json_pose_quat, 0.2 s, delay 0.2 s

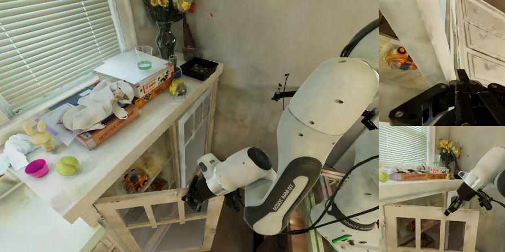R 530 105 267, 57 10 -82, -21 98 -3, 0. Camera 427 396 932, 21 -69 -69, -96 -29 0
{"arm": {"position": [0.530, 0.105, 0.267], "rotation": [0.300, -0.104, 0.948, 0.018], "gripper": 0.000}}

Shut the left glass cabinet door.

{"arm": {"position": [0.537, 0.050, 0.275], "rotation": [0.306, -0.043, 0.951, 0.013]}}
